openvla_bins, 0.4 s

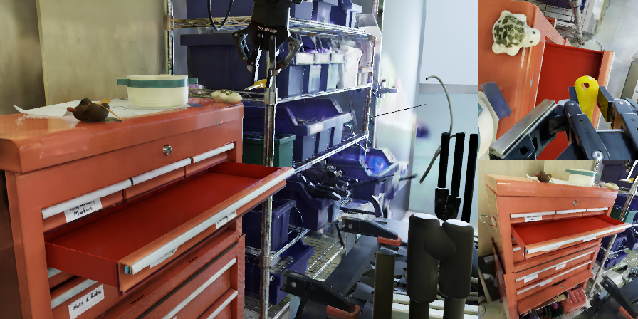R 46 -162 892, -10 86 50, 95 24 -22, 25. Camera 418, 0 -97 -22

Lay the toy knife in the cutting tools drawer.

120 166 125 127 141 129 0
